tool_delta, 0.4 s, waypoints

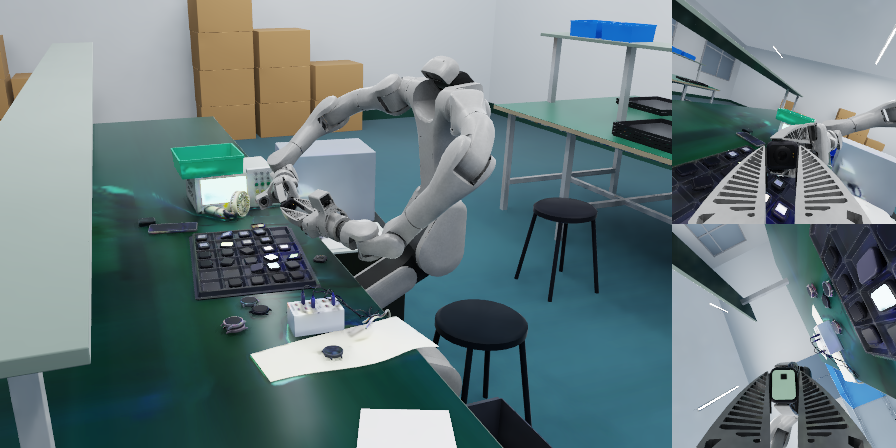R -143 615 1834, 10 -3 -99, 41 91 1, 36. L -128 609 1814, -62 0 78, 74 -32 59, 39. Camera 806, 0 34 94, 100 0 0

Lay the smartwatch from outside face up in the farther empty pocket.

R500501500500500500487 L500500500500500500512
